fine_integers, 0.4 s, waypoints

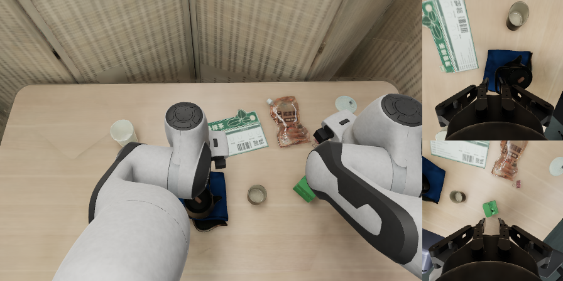R 428 -332 175, 0 0 -100, 41 -91 0, 32. L 481 17 103, 0 0 -100, -100 -5 0, 25. Camera 213 -20 903, 41 -2 -91, -6 -100 -1
42787,-33233,17467,30720,6537,-12,3182,48065,1721,10288,22793,-21616,3,2546

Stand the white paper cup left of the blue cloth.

42774,-33220,17479,30725,6544,-8,3155,47861,1916,10180,22794,-21614,-1,8254
